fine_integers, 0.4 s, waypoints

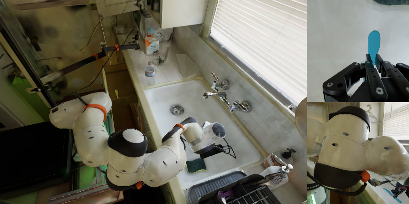R 573 -107 61, 0 32 -95, -100 -4 -1, 11. Camera 179 -520 1008, 18 65 -74, 96 -27 0
57264,-10730,6086,-20823,19993,3312,1119

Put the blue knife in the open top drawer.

56182,-11562,9232,-21089,20021,3438,8
